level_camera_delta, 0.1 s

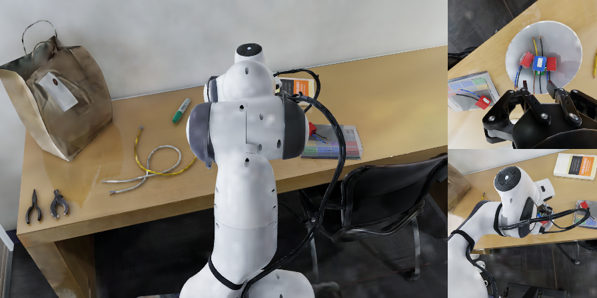R 94 987 1019, 11 99 13, -95 6 32, 49. Camera 1101, -1 73 68, 100 1 0

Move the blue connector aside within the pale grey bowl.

R478498472503509505499
